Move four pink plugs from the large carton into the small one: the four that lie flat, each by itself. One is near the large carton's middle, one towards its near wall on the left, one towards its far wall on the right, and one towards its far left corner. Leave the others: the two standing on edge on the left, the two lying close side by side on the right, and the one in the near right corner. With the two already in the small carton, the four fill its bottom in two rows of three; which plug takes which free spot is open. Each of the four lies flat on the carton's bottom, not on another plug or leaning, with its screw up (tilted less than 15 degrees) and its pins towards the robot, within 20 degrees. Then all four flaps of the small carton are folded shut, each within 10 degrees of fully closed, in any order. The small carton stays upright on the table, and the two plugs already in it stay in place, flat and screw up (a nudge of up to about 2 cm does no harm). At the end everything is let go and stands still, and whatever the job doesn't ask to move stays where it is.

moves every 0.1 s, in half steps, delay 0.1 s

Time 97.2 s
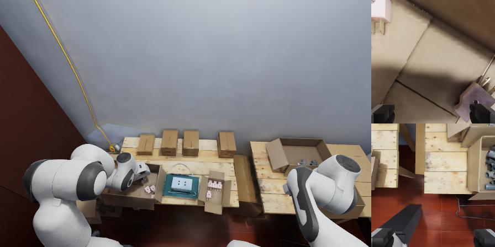C552 R625708318498600500600502499078e564632218 L423780358499600499590502543074e415634300

L505512503
L505510503
L505508503
L505506503
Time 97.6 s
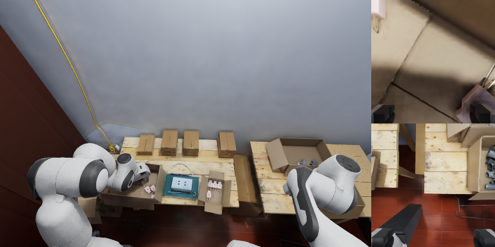C552 R625708318498600500600502499078e564632218 L423782358499600499590501543074e415635303

L504506501
L504506501
L504508501
L504508501
